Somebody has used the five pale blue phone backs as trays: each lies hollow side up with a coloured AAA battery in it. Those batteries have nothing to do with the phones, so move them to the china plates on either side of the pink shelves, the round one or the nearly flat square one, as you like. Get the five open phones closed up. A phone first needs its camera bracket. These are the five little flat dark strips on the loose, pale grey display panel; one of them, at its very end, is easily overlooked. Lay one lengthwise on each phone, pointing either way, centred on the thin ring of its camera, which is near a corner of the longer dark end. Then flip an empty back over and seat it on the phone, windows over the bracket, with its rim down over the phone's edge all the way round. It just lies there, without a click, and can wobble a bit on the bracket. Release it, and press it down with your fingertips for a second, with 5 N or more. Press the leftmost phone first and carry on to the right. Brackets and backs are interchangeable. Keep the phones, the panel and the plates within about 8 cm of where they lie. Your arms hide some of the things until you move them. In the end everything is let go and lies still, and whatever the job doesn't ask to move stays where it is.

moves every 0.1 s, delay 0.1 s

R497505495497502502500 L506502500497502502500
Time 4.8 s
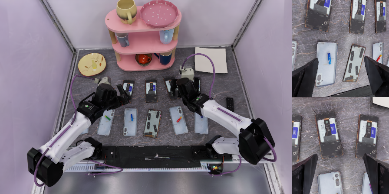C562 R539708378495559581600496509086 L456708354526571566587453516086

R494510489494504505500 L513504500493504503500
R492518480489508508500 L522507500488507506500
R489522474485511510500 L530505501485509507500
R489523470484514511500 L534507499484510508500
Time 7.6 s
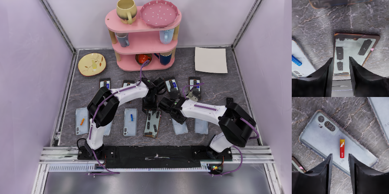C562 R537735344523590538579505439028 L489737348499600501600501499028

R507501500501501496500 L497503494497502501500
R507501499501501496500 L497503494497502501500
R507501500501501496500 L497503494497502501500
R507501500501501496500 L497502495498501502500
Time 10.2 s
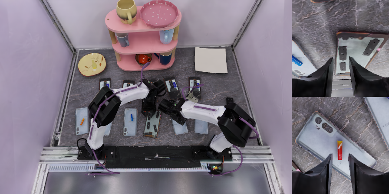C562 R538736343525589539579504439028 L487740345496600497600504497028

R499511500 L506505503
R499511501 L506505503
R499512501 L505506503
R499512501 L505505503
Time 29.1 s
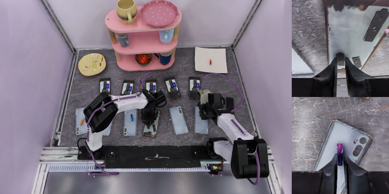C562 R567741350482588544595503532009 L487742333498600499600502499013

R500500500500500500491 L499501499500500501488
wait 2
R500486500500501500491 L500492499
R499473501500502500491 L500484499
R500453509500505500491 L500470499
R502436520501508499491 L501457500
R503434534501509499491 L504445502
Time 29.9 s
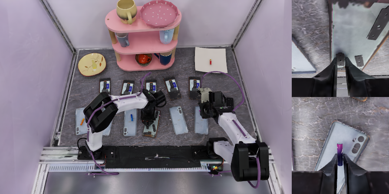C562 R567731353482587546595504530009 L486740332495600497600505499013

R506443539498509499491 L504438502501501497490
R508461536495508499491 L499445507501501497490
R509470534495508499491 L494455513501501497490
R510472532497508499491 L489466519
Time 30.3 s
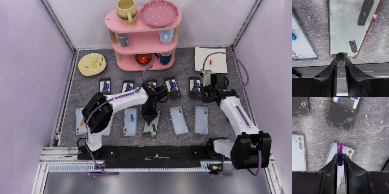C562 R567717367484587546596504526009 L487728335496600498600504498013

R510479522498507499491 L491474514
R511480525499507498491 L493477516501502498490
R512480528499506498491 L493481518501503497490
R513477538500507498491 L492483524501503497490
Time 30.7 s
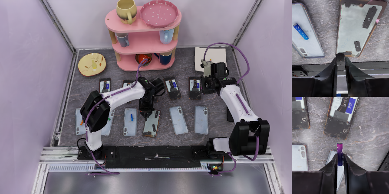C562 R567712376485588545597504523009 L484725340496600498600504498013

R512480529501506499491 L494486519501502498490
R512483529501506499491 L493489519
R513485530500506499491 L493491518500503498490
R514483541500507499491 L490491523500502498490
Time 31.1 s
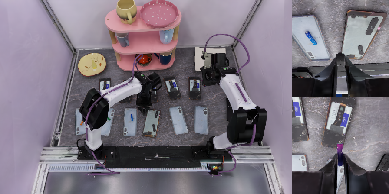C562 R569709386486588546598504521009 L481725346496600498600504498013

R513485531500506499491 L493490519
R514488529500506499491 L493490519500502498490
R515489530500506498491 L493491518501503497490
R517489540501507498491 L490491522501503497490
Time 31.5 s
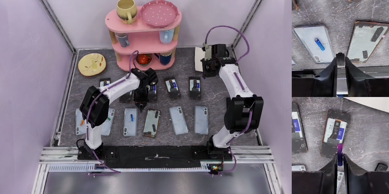C562 R571707398487587547598504518009 L477725352496600497600504498013

R515492531500506498491 L492491518501502497490
R517495528500506499491 L493491519501502497490
R518496529500507499491 L494492520501503497490
R520495539501507499491 L491493523501502497490
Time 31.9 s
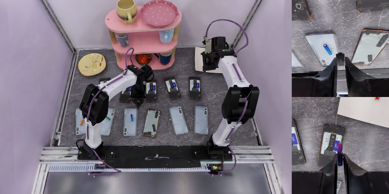C562 R573707409489587547599504516009 L473726358496600497600504497013

R517496530500506499491 L493492518501502497490
R518501528500506499491 L491492518501502497490
R519503527499506499491 L491492518502503497490
R522503536501507498491 L489493522502502497490
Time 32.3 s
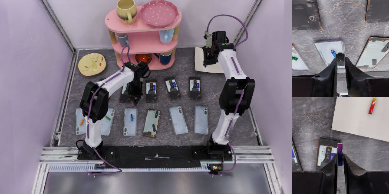C562 R576710420490587548599504513009 L468727363496600497600504497013

R519502528500507498491 L492493518502502497490
R519507524500507498491 L492494519502502497490
R520509524499507499491 L491495520502502497490
R523510532501507499491 L488496524503502496490
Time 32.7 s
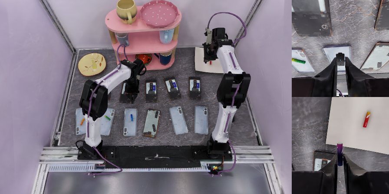C562 R579714430491587548599504510009 L463728367495600496600505496013

R522508524500507499491 L492495520503502496490
R522514519499507499491 L493498519503502496490
R522515518499507499491 L495501519504503496490
R523517526501508498491 L494504521504503496490
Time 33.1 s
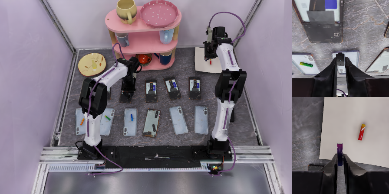C562 R583721438493587549600504507009 L458731371495600495600505496013

R521513519501507498491 L495502519504502496490
R519517511500508498491 L500505514503502496490
R516514507500508499491 L505507509503502497490
R516511509502509499491 L507509506503502497490
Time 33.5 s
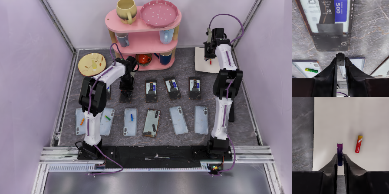C562 R586728443495588548600504504009 L456734375496600496600504495013

R515509509502508499491 L506507504502501497490
R514509508503508498491 L506505504502501497490
R513506506503507498491 L506503505503501497490
R512506505503507498491 L506503504502501497490
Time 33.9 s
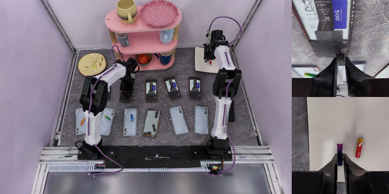C562 R587733444496588548600504500009 L456738375496600496600504494013

R511504503503506498491 L506503503502501497490
R511503503503506498491 L506501504502501497490
R511502503503505498491 L506501504502501497490
R510497504503505498491 L506500504502501497490
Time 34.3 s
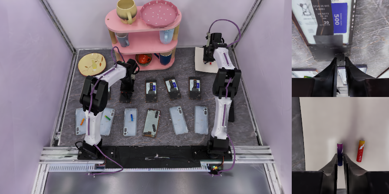C562 R588738444497588548600504498009 L456740375496600497600504494013

R510494505503504498491 L506500503502501497490
R510495504503504498491 L505499503
R510496503502504499491 L505498503
R509497502502504499491 L506497503502500497490
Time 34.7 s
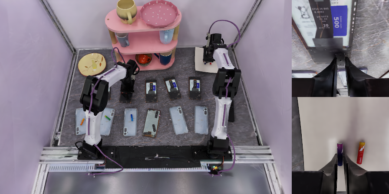C562 R588739445497587549600504498009 L456741375496600497600504494013

R509496501502504499491 L506497503
R509496501502504499491 L505496503
R509496501501504499491 L506495503
R510496501501504498491 L505495503
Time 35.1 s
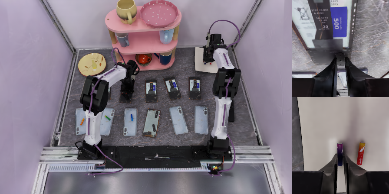C562 R588739445498587549600504498009 L456741375496600497600504494013

R510496501501504498491 L505495503
R509496501501504498491 L505495503
R508496500501503499491 L504495503
R505497500 L504495502
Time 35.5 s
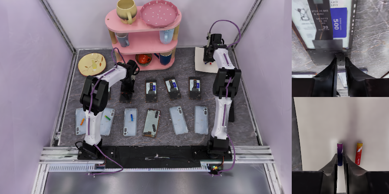C562 R590739445500587550600503495009 L456741375496600498600503494013

R502497500 L504495502
R499496501 L504495502
R498496501 L503495503
R498496501 L503496503
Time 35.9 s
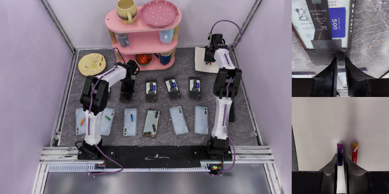C562 R591739445501587550600503494009 L456742375497600497600502494013

R498496501 L502496503
R498496501 L502496502
R498496501 L501497502
R498496501 L501497501
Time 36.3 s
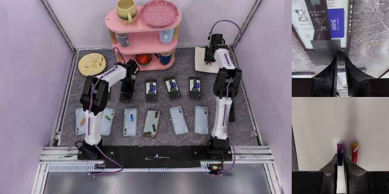C562 R591739445501587550600503494009 L457741375498600498600502494013

R498496501 L500497501
R498496501 L500498500
R498496501 L500498500
R498496501 L500498500
R499496501
R499496501
R499496500
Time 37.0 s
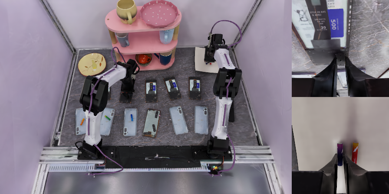C562 R591739445501587550600503494009 L457741376498600499600502494013

R499496501
R500496500
R500497500
R500497500501500500514
R499497500501499500508 L500501499499498501490
R500483501500500501507 L500501500499498501514
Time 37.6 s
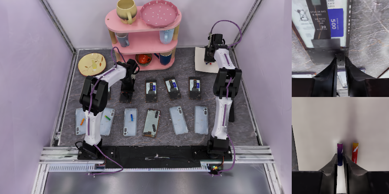C562 R591739445501587550600503494019 L457740376498600499600502494013

R500470501 L500501500499498501511
R487466496498500503500 L499496500499499501509
R473474489496500505500 L499493499
R464491479491500507500 L499490498
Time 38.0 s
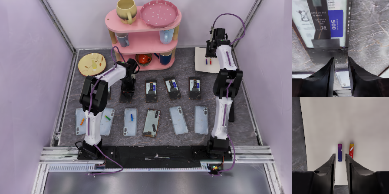C562 R590726447501584554600504493017 L457739377499600499600501495023

R454499474489499508500 L498486497500499502500
R450498475491499508500 L498482496501499502500
R451496474492500507500 L497478496502498503500
R466499479494501505500 L497480498502499502500
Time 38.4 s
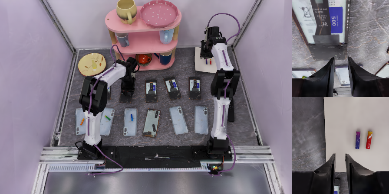C562 R576724441494588547599509495017 L457736376499600500600501497023

R468503476493502505500 L498480497504498503500
R468509474492502504500 L499482494504498504500
R463513469491502505500 L500482491505498505500
R470511475492502504500 L499487491503498505500
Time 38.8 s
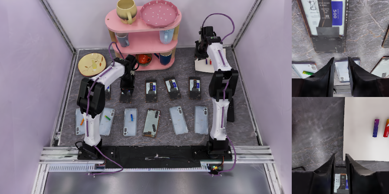C562 R567722435491589544599513494017 L458729377498600505600502499023

R468508475493501503500 L499491487503497505500
R469507474494502503500 L499495483503497506500
R466510466492502503500 L500496479504496506500
R472509473494502503500 L500496484504497505500
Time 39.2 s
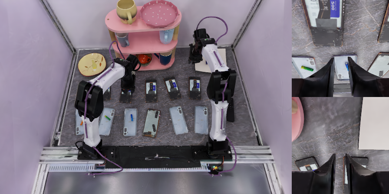C562 R557722428488591539599516494017 L460726373496599509600504501023

R471508474495502503500 L501496485505497504500
R473509472494503502500 L500499486505496505500
R470512466493503502500 L500501482506496505500
R476511474495502501500 L501501486505497504500
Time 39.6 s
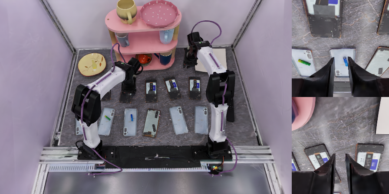C562 R547721420485592536598518494017 L461723367493599513600507503023

R476511472495502501500 L501501487506497503500
R477511471495503501500 L500501489507496503500
R475513466493503501500 L500503484508496504500
R480512473494503500500 L501503488506497504500
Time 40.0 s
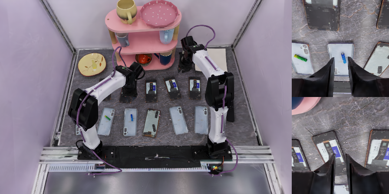C562 R539721410483593532598520493017 L462722362492598518600508505023

R479512472494503500500 L501503489507496503500
R481514467493503499500 L499504489508495503500
R480516460492504499500 L498506484508495503500
R484514468494503498500 L498504487507496503500
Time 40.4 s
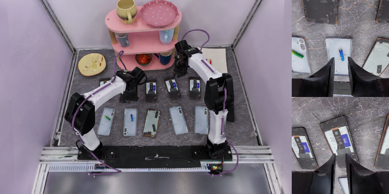C562 R531722402481594528597522492017 L463722357490597522599508508023

R484513467494503498512 L499503491508496502505
R485514466493504497512 L497506491508496502505
R483517460491504497508 L497508486509496502500
R487516467492503497500 L497507490507497502500
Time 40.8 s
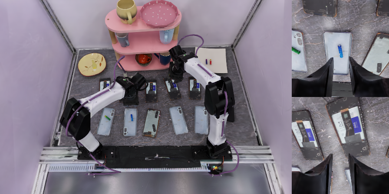C562 R524722393480595525597523491029 L464722352490596528599507510027

R487517464492503496500 L498506492508496501500
R489517461491504495500 L497507494509495501500
R487518454489504495500 L495510490509495502500
R490516462490504495500 L496508492508496502500
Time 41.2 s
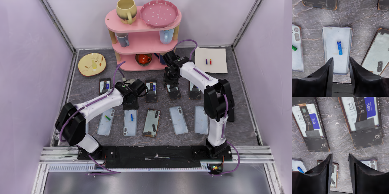C562 R517722383479596521597523490029 L464723347490594533599506513027

R491516461490504494500 L496509495508496501500
R491516460489505493500 L496511496509495501500
R489518453488504492500 L495513493509496501500
R493517460489504492500 L496510496508496501500
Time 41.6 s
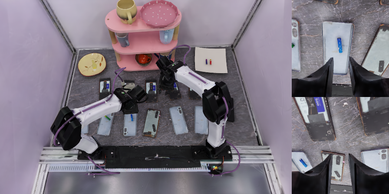C562 R510723374480597516597522488029 L464725343491592538599503515027

R495518458489504491500 L496512500508496501500
R498518457489505490500 L496515503509495501500
R497520454488505489500 L496520501509496501500
R499519459489504490500 L496517501508497501500
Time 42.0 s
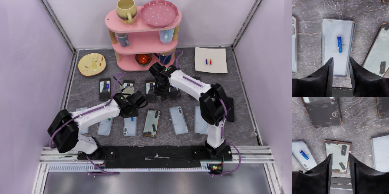C562 R504724364482598509597519486029 L463728341491590542598501518027

R503524466489504489500 L498515504508497501500
R509530475488505489500 L498513507507497501500
R511534478488505488500 L498514507506497501500
R511537479487504488500 L497515505505498502500
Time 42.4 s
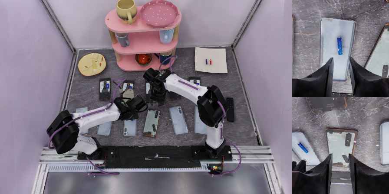C562 R502725358484598506597517483029 L463731341492588546598499520027

R511540480488503489500 L496514505505498502500
R512538482488502489500 L496513504504499503500
R512536484490502490500 L496512504504499503500
R511535486490501491500 L496511504503499504500
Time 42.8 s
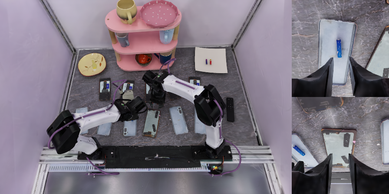C562 R502729356487599502597513481029 L464733342493588548598497520027

R511533487491501492500 L495512503503499504500
R510533487492501492500 L494512502502499504500
R510533488492501492500 L494513502502499505500
R510531489492501493500 L493512501502499505500
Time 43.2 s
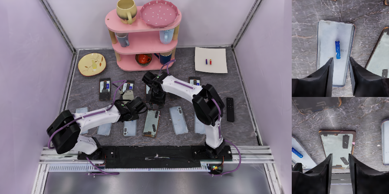C562 R502731355488599501597512481029 L464734342493587549598496521027

R510530489492500493500 L494511502502499505500
R511527489493500493500 L493511501501499505500
R511526489493500492500 L493511501501499505500
R511526489493500492500 L493511501501499505500
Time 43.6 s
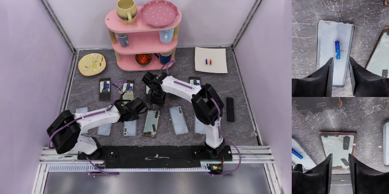C562 R502732356487599500597512481029 L464734342493587549598496521027

R512526489493501492500 L494510501501499505500
R511524489493501493500 L496506501501500503500
R508515492495500495500 L499502502
R503505497
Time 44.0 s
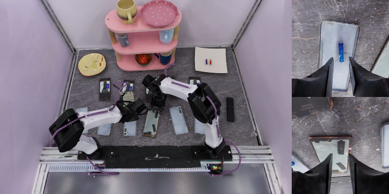C562 R504739353494600494598505480029 L462736342489586550598500521027

hold
R501497500
R501497500
R500497500
R500497500
R499498501
R499498501
R499498501
R499498501
R499498501
R499498501
R499498501
R499498501
R499498501
R499498501
R499498501
R497500500501501500500 L500503499
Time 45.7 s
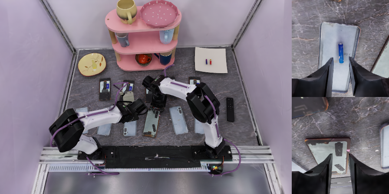C562 R505739352494600494598504480029 L463736343489586550598500521027

R496503499 L500506499
R496506499 L500509499
R496508498 L501510500
R498509498 L503510501
R499511499 L503509501
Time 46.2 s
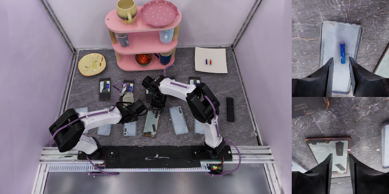C562 R504739352494600494598505479029 L462738342489586550598500521027

R499512499 L503508501
R500514499 L503508501
R501515498 L503509501
R502515497 L502509501
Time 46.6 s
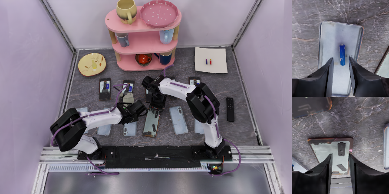C562 R503739353493600495598506479029 L462740342489586550598500521027

R503515496 L502508501
R503515496 L502506501
R503514495 L502504501
R503514495 L502504501
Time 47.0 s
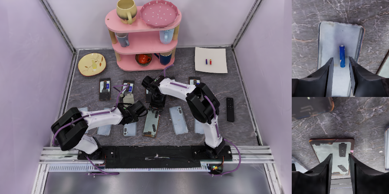C562 R503740353492600495598507479029 L462741342490586550598500521027

R503513496 L502504501
R502510497 L502503500
R501505500 L501503500
hold
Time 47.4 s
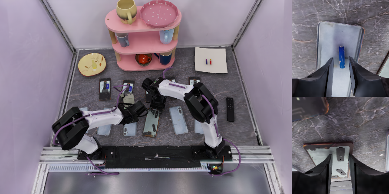C562 R504743352494600493598504479029 L462742342489586550598500521027

hold
hold
hold
hold
